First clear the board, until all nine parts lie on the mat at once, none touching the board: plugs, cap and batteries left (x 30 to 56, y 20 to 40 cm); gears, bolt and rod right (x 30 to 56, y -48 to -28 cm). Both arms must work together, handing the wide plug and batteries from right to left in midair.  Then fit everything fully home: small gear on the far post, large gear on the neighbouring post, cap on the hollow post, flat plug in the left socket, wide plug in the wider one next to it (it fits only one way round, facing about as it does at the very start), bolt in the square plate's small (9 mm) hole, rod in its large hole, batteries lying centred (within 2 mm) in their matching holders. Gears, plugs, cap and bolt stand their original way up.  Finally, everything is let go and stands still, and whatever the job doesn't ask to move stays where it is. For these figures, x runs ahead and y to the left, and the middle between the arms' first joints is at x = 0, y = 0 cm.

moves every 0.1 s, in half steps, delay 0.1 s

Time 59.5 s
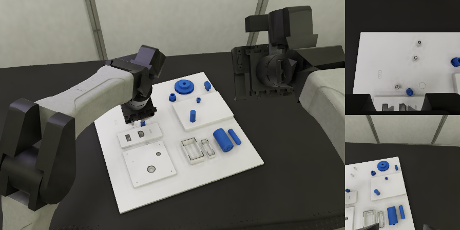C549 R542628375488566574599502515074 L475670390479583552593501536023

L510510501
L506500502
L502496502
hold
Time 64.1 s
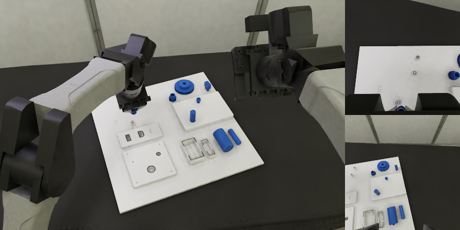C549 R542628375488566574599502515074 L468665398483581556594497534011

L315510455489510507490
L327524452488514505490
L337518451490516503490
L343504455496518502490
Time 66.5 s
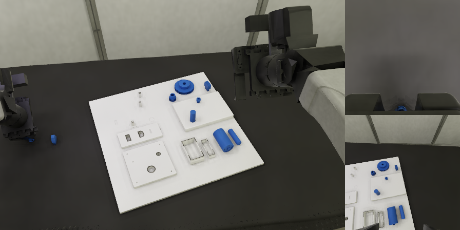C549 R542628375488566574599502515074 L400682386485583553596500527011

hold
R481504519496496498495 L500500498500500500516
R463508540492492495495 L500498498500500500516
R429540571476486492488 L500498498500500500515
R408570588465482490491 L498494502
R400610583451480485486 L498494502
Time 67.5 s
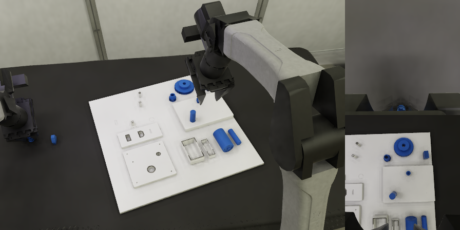C549 R519653392487593535595501532038 L400682386485583553596500527026

R456550535480490493500 L498426504510500503500
R472522526492492497500 L501400508516498505500
R483508517 L503376516522498505500
R492504505 L532362506516492503500
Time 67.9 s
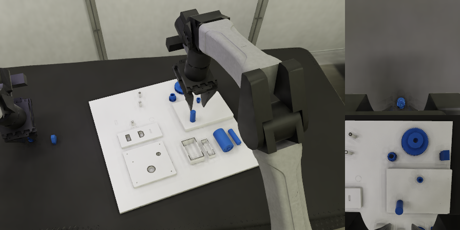C549 R514661396491597523594501535034 L401679383485585551596500527026

R494508502 L563358494508486499500
R494510502 L586368472496482494500
R494510502 L599380453489480491500
R494510500 L586394448488478493500
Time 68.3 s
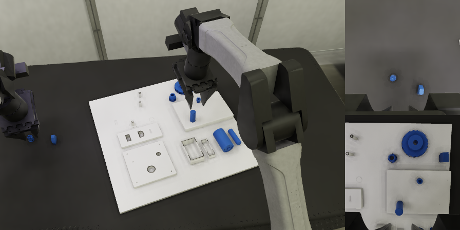C549 R514661397490597524593500536034 L410666374486590541595501530026

R496508500 L571404455492478495500
R498506498 L552412479502480498500
L538418497510484499500
L523430512516488501500
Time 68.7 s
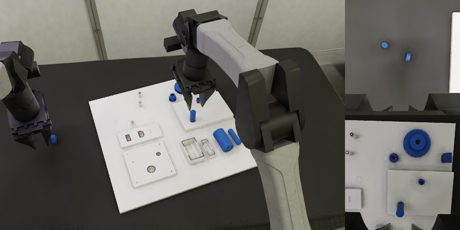C549 R513662396491597523593500537034 L421659363487596525593503537026

L515440515518492501500
L509448517518494503500
L509450517516496501500
L509450517516498501500
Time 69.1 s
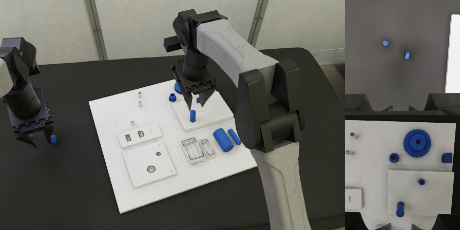C549 R513662396490597523593500537034 L422657362486596525591503540026

L509450517516498501500
L507458515514498501500
L505472508510498501500
L502492502
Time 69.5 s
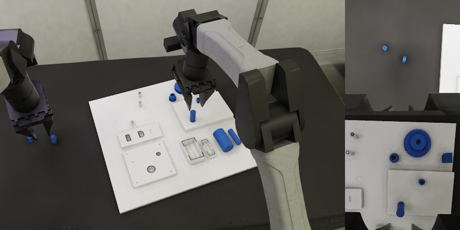C549 R513662396490597523593500537034 L423651364485594531591501541026

hold
L500506498
L500506498
L500504498
L500504498
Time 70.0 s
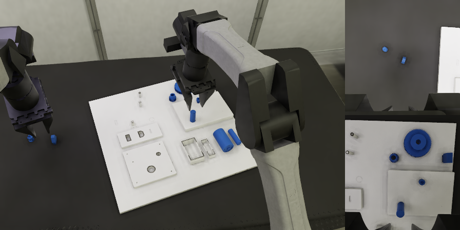C549 R513662396490597523593500537034 L423650364485594532591500542026

L500504498
L500504498
L500504498
L500504498
L500504498
R498510504 L500504498
R496524506 L500504498
R496534506 L500504498
R496536502 L500504498
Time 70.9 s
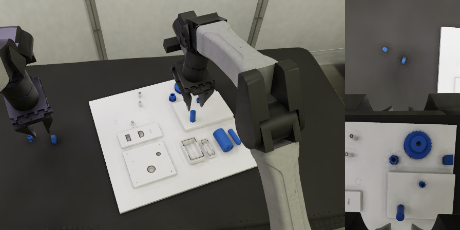C549 R513664397490597524593500537034 L423650364485594532591500542026

R496534502 L500504498
R496534500 L500504498
R498530498494502498500 L500504498
R498530498494502498500 L500504498
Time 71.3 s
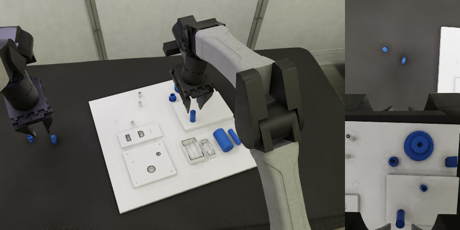C549 R512667398490596524593500537034 L423650364485594532591500542026

R498530500 L500504498
R496530502 L500504498
R498530500
R498526498
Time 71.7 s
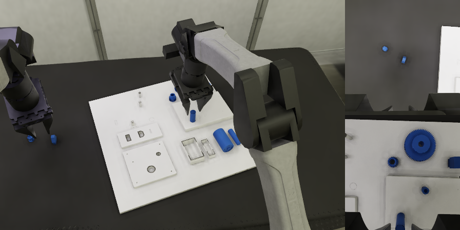C549 R512670399490597524593500537034 L423650364485594532591501542026

R498520496
R498516496
R498514498
R498514498
R500514498
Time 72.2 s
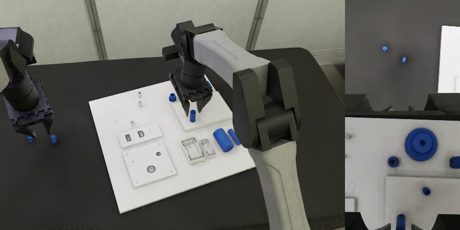C549 R512671399490597524593500538034 L423650364485594531591501542026

R500512498
R500506498
hold
hold
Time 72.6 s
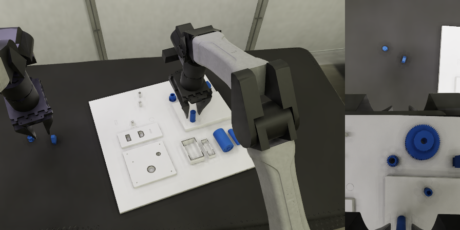C549 R512672398490597522593501537034 L423650364485594531591501542026

hold
hold
R500500500500500500466
R500500500500498500466
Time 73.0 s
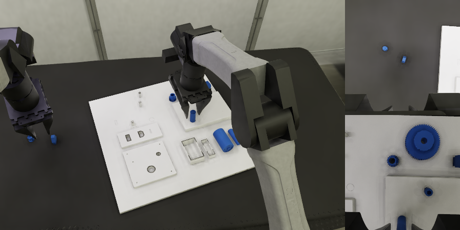C549 R511672398490597522593501537027 L423650364485594531591501542026

R500500500500498500481
R500500500500500500488
R502500500500500500488
R500500500500500500488
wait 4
R500488502502500500490
R500476504506500502490
R500466504508500503490
R498456504510500505490
R497444508514500505490
R495432512518500507490
R501396512521502509490
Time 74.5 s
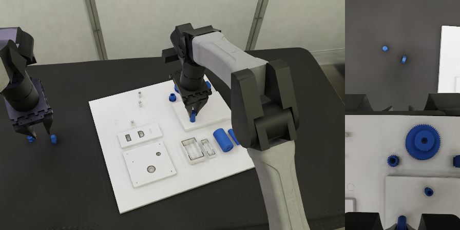C549 R511672398490597522593501537013 L423650364485594531591501542026

R507362513527502510490
R557354494523516510490
R602358477518528507490
R649400460510540505490
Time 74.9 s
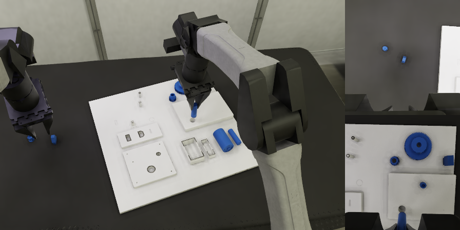C549 R514661397489596527594501535013 L423650364485594531591501542026

R676448452502548502490
R676482446496550500490
R668492449496548500490
R662496451500546500490
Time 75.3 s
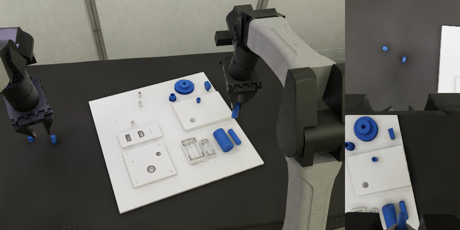C549 R541656388496597525599502511013 L423650364485594531591501542026

R659500455504546498490
R631520461506538498490
R602540469506528498490
R566540476504516498490
